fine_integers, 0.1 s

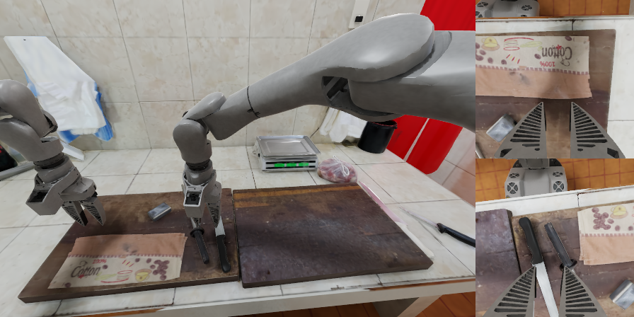R 465 124 137, 7 0 -100, 6 100 0, 47. L 472 497 135, 7 1 -100, -8 100 0, 47. Base. Camera 54 28 643, 84 0 -54, 0 -100 0
46468,12415,13658,894,30711,-22,4691,47208,49680,13533,-1229,30705,66,4687,0,0,0

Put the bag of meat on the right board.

46483,12405,13650,898,30708,-24,4808,47218,49696,13538,-1231,30702,69,4820,619,-835,-174
